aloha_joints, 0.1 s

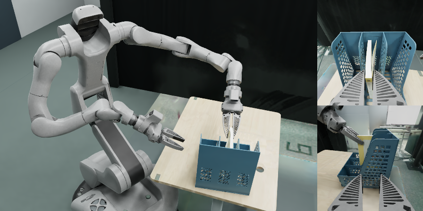R joints -60 -31 -48 -131 44 -47 -27, 338 143 191, 66 59 -47, 67 -74 0, 49. L joints 49 67 17 -83 -35 25 -58, 470 335 225, 50 -58 -64, -77 -64 -2, 21. Base. Camera 1086 -619 1136, -63 53 -56, 64 77 0
[0.863, 1.169, 0.299, -1.444, -0.605, 0.437, -1.012, 0.17, -1.041, -0.536, -0.837, -2.283, 0.762, -0.820, -0.472, 0.41, 0.000, 0.000, 0.000]

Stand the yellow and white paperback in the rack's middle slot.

[0.825, 1.125, 0.338, -1.397, -0.573, 0.421, -1.017, 0.00, -1.041, -0.536, -0.837, -2.283, 0.762, -0.820, -0.472, 0.42, 0.000, 0.000, 0.000]
